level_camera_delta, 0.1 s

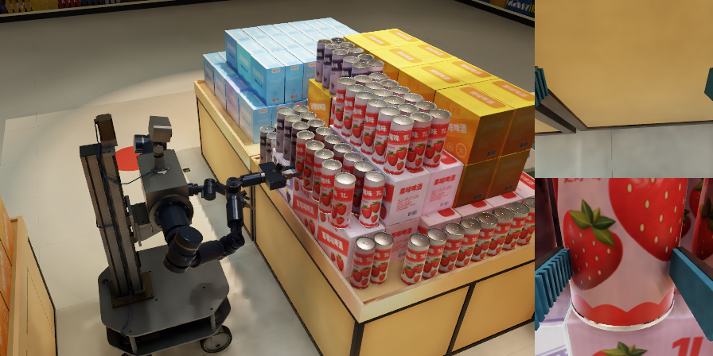R 133 1201 1818, 94 0 34, 34 0 -94, 56. L -97 1670 2178, 72 65 25, 34 -1 -94, 92. Base. Camera 1241, 0 56 83, 100 0 0

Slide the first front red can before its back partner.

R508501504500500500498 L500500500500500500500
